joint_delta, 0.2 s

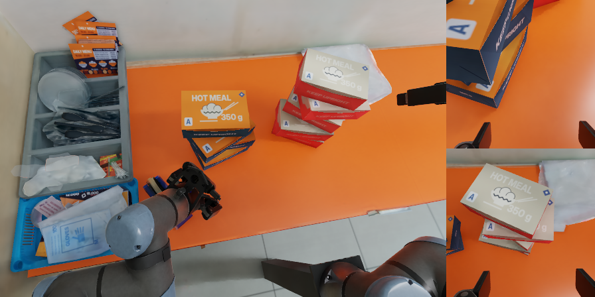R joints -71 -54 -112 -78 81 17, 376 -360 421, 45 0 -89, 0 -100 0, 87. L joints -89 -80 -155 -10 61 47, 342 44 107, 37 -49 -79, -80 -60 0, 88. Camera 187 83 770, 36 -15 -92, -17 -98 9

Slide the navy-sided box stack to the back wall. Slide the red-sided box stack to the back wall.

R500500500500500500501 L484486481534491507500
